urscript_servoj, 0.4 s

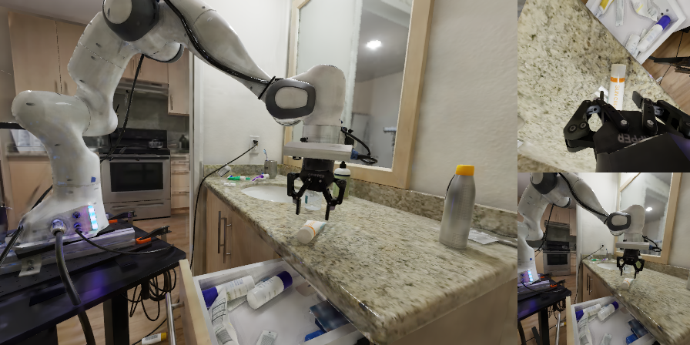R joints -64 34 0 -94 1 126 -77, 610 301 54, -2 -2 -100, -98 -20 3, 67. Camera 812 -218 229, -58 81 -14, 81 59 4
servoj([-1.1132, 0.5865, 0.0016, -1.6347, 0.0094, 2.1959, -1.3465])
rq_move(59)

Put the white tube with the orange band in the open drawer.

servoj([-1.1308, 0.6148, 0.0021, -1.7056, 0.0150, 2.3156, -1.3594])
rq_move(174)
